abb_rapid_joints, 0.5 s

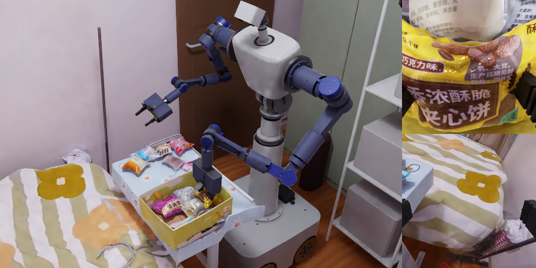R joints -111 67 109 -135 23 32 -10, 444 -437 125, 93 -1 -37, 11 -96 28, 82. L joints 25 88 -38 -82 -40 109 -57, 473 203 84, 0 -1 -100, 4 -100 1, 64. Camera 1245 1294 1315, -46 -68 -56, -83 56 0
T_ROB_R: MoveAbsJ [-110.8,66.7,108.8,-134.7,22.9,31.6,-9.7], vmax, fine, tool0;
T_ROB_R: g_MoveTo 82.0;
T_ROB_L: MoveAbsJ [25.4,87.6,-38.0,-81.8,-39.6,109.0,-57.5], vmax, fine, tool0;
T_ROB_L: g_MoveTo 64.2;

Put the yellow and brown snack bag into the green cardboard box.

T_ROB_L: MoveAbsJ [27.5,87.1,-36.4,-79.5,-37.9,104.8,-56.4], vmax, fine, tool0;
T_ROB_L: g_MoveTo 61.8;
